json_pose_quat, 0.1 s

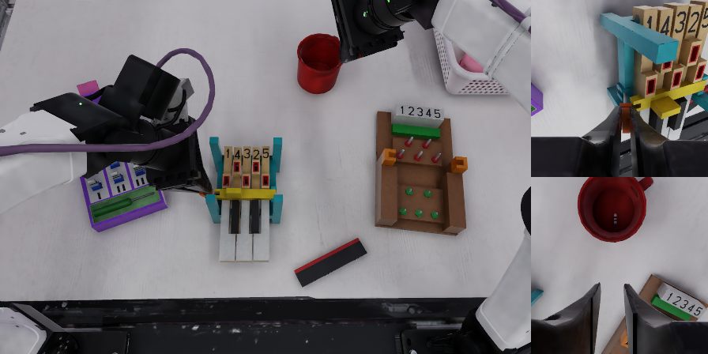R 445 -140 172, 52 20 -83, 35 -94 -1, 22. L 250 98 90, 23 -39 -89, -1 -91 40, 7. Camera -3 6 699, 40 -1 -92, -1 -100 1
{"right": {"position": [0.445, -0.140, 0.172], "rotation": [0.055, -0.942, -0.170, -0.286], "gripper": 0.022}, "left": {"position": [0.250, 0.098, 0.090], "rotation": [0.205, 0.972, 0.021, 0.116], "gripper": 0.007}}

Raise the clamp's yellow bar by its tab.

{"left": {"position": [0.249, 0.106, 0.083], "rotation": [0.330, 0.938, 0.018, 0.107], "gripper": 0.000}}
